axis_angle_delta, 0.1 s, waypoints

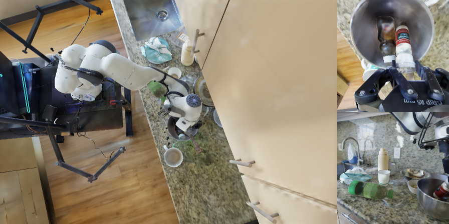R 623 -388 172, -3 -28 -96, 100 -6 -1, 47. Camera 505 -485 1372, 1 18 -98, 99 -12 -1

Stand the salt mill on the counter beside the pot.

position: -5.7 2.7 6.0; rotation: -1.00 0.04 0.00 10.2; gripper: 0.7
